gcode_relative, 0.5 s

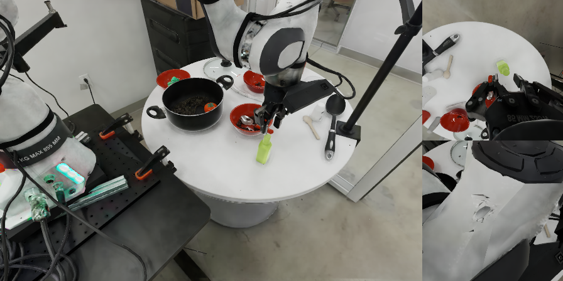R 487 -266 149, -4 -4 -100, -97 25 3, 48. Camera 54 -466 614, 45 48 -75, 70 -72 -4

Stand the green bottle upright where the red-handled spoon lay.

G91 G1 X-6.9 Y-6.1 Z3.5 A1.0 B-0.2 C0.5 S48.7
